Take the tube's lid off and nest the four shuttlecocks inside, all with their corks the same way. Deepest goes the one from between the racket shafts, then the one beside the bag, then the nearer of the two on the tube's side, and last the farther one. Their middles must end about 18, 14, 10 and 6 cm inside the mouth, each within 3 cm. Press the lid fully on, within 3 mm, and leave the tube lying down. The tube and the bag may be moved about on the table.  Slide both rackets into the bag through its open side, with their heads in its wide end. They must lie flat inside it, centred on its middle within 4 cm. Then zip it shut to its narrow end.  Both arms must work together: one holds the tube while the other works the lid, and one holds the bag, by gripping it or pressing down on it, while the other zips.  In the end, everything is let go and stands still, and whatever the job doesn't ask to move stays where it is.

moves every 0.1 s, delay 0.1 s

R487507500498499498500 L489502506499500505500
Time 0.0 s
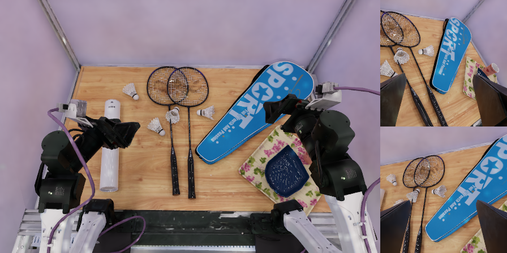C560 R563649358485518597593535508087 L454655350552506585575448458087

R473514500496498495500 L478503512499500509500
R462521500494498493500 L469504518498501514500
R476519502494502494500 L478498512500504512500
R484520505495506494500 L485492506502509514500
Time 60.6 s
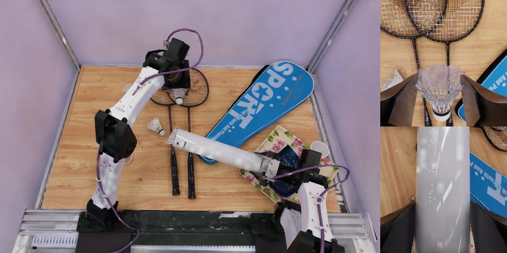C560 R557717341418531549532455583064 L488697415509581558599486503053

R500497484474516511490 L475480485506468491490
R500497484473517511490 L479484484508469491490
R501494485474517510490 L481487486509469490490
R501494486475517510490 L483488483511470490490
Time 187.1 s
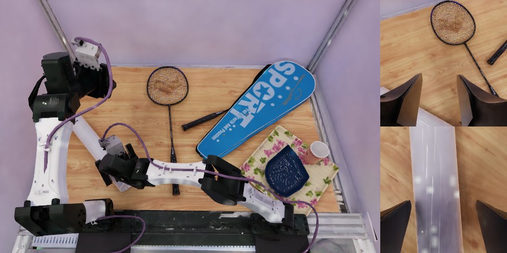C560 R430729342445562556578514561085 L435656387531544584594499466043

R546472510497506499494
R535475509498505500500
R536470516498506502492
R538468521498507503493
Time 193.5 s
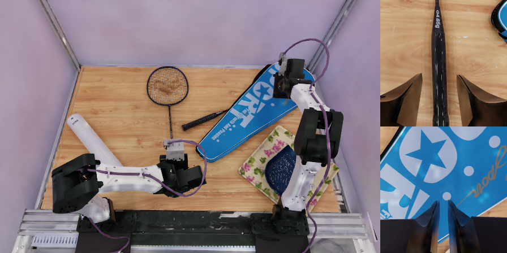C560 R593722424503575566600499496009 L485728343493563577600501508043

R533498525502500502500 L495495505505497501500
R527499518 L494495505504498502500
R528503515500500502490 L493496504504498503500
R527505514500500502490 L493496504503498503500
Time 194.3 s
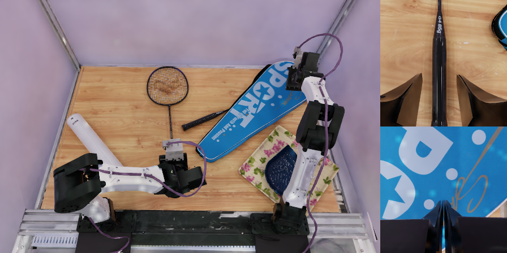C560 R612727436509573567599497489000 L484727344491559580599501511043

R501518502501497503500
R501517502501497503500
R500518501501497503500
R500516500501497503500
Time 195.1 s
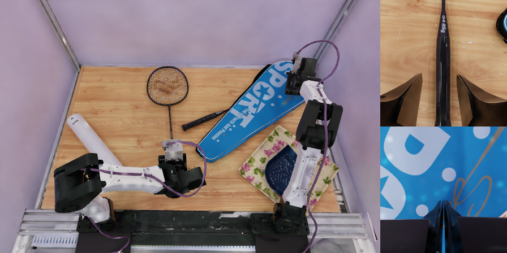C560 R613734437509573567599497490000 L483727344490560580599502511043

R500515499501498503500 L502499500
R500517497500498503500 L502499500
R499517496499498504500 L502499500
R498517494497498504500 L502499500
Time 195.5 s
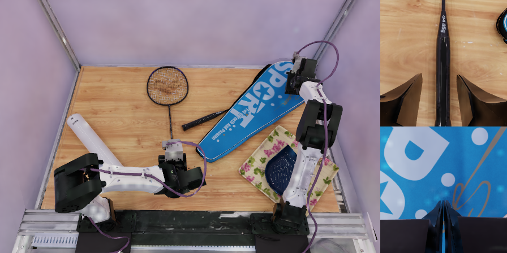C560 R613734439510571570599496490000 L483727344490560580599502511043

R498517492497498504500 L502499500
R498517492497498504500 L502499500
R498517492497498504500
R498517492496498504500
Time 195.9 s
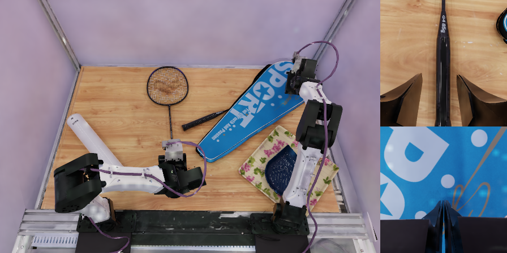C560 R613734439510570571599496490000 L483727344490560580599502511043

R498517491496498504500
R497517490495498504500
R498517491495499503500
R498516491495500502500
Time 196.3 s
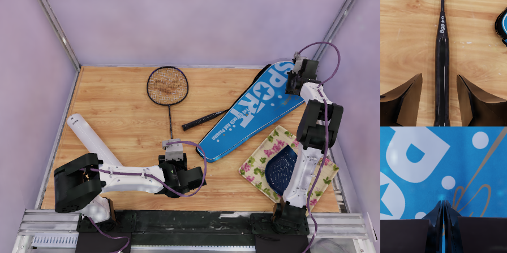C560 R613734439507569572600499492000 L483727344490560580599502511043

R498516491494500502500
R498516491494500501500
R498515491494500501500
R498515491494501501500
R498515491494501501500
R498515491494500501500
R498515491494501501500
R498515491494501501500
R498515491494501501500
R498515491494501501500 L499511511
R498515491494501501500 L499519520
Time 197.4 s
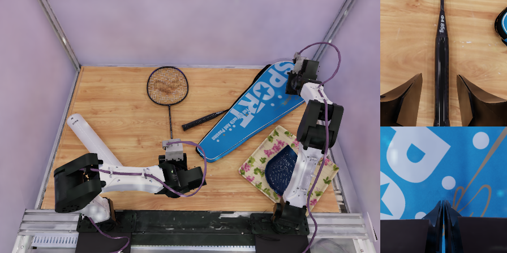C560 R613734439506569572600499492000 L484727344491560580599502511043

R498515491494500501500 L499522522
R498515491494501501500 L495526522
R498515491494501501500 L495526517
R498515491494501501500 L496524516
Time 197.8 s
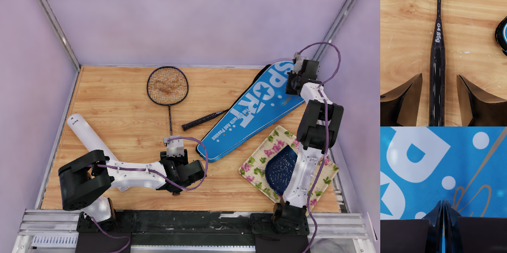C560 R613734439506569572600499492000 L485732350490560579599500512043

R498515490494501501500 L495522514
R498515491494501501500 L495516510
R498515491494501501500 L495515507
R498515491494500501500 L494515504
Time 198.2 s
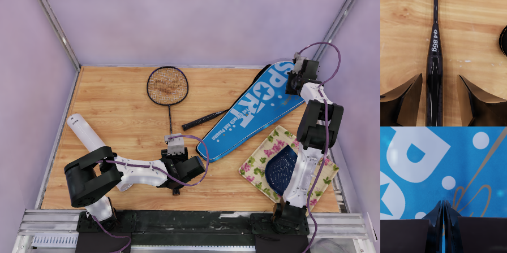C560 R613734439506569572600499492000 L485736354491560580599500511043

R498515491494501501500 L492517504
R498515491494501501500 L491518503
R498515491494501501500 L491517503
R498515491494501501500 L492516503
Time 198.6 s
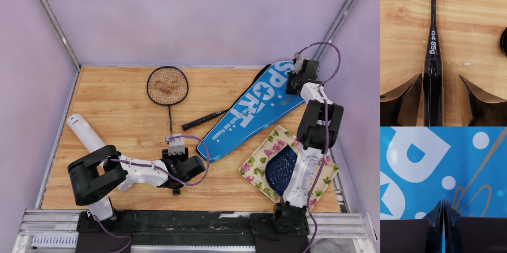C560 R613734439506569572600499492000 L485739355492560580599500510043

R498515491494501501500 L491513502
R498515491494501501500 L491510501
R498515491494501501500 L491508500
R498515491494501501500 L491507500
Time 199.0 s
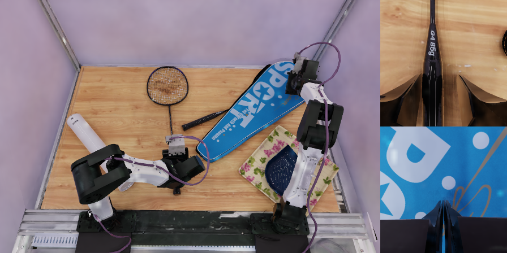C560 R613734439506569572600499492000 L486740356492560580599500510043

R498515491494501501500 L490508499
R498515491494501501500 L490508499
R498515491494501501500 L491507499
R498515491494501501500 L495503500
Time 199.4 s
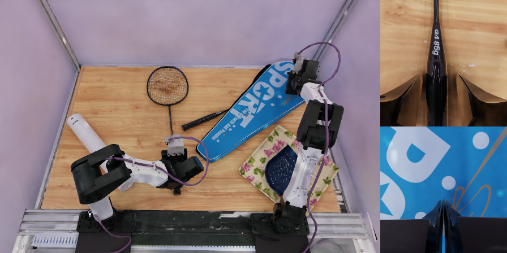C560 R613734439506569572600499492000 L484741356492560580599500510043

R498515491494501501500 L495503499
R498515491494501501500 L495503499
R498515491494501501500 L496503498
R498515491494501501500 L496503498
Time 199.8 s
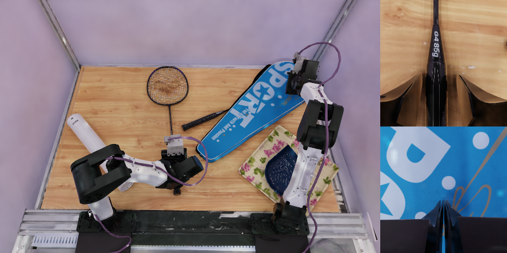C560 R613734439506569572600499492000 L484741356492559580599499510043

R498515490494501501500 L496503498
R498515491494501501500 L496503498
R498515491494501501500 L496503498
R498515491494501501500 L496503498
R498515491494501501500 L496503498
R498515490494501501500 L496502498499500502460
R498515490494501501500 L497502498499500502460
R498515491494500501500 L497502498499500502469
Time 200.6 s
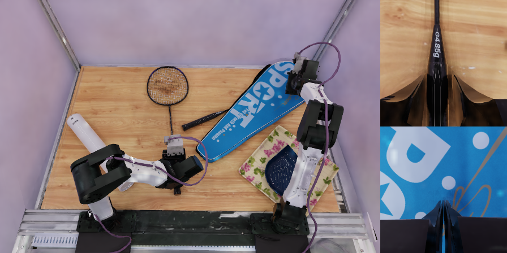C560 R613734439506569572600499492000 L484741356492559580599499510025

R498515491494501501500 L498502498499501501475
R498515491494501501500 L498502498499501501475
R498515491494501501500 L498502498499500501475
R498515491494501501500 L498502498
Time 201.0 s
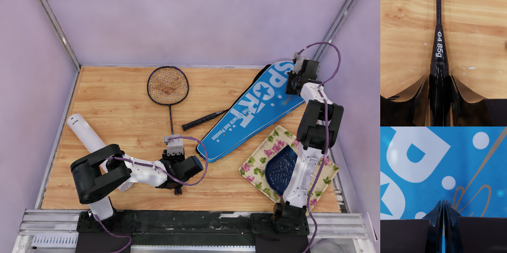C560 R613734439506569572600499492000 L484741356492559580599499510025

R498515491494501501500 L498502498
R498515491494501501500 L498502498
R498515491494501501500 L498502498
R498515491494501501500 L498502498
R498515491494501501500 L498502498
R498515491494501501500 L498502498
R498515491494501501500 L498502498
R498515491494501501500 L498502498
R498515490494501501500 L498502498
R498515491494501501500 L498502498
R498515491494501501500 L498502498
R498515491494501501500 L498502498
R498515490494501501500 L497492497500501501490
R498515491494501501500 L497481496502502501490
R498515490494501501500 L496474496503505501490
R498515491494501501500 L500467500504509499490
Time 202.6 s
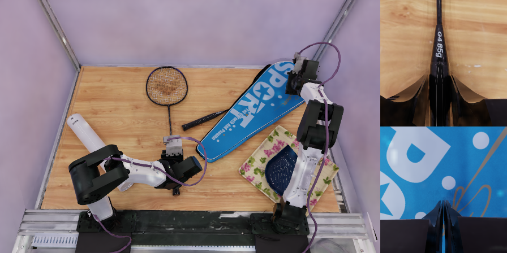C560 R613734439506569572600499492000 L481741355490560579599504510025

R498515491494501501500 L508465505506513496490
R498515490494501501500 L515465510507515492490
R498515491494501501500 L518468515508516491490
R498515491494501501500 L522469517509516489490
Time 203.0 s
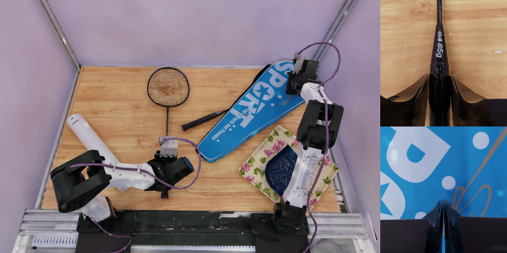C560 R613734439506569572600499492000 L474738352495563578599511498025

R498515491494501501500 L525469519509517487490
R498515490494501501500 L527468519509518486490
R498515491494501501500 L527467521509518486490
R498515491494501501500 L528466522510519486490
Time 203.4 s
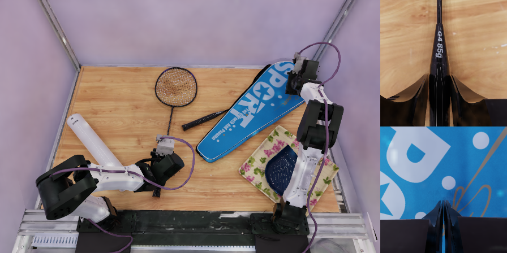C560 R613734439506569572600499492000 L472738353504564577598511486025

R498515491494501501500 L527466525510519486490
R498515491494501501500 L526465527511519486490
R498515491494501501500 L524465532511519486490
R498515491494501501500 L523465536511520487490
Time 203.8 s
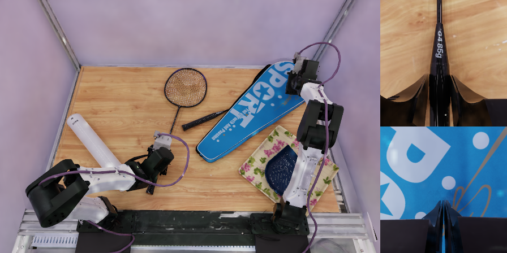C560 R613734439506569572600499492000 L471738355515567573596508473025

R498515491494501501500 L521465540512521487490
R498515490494501501500 L520464543512521487490
R498515491494501501500 L519465545513522488490
R498515491494501501500 L519465547514522488490
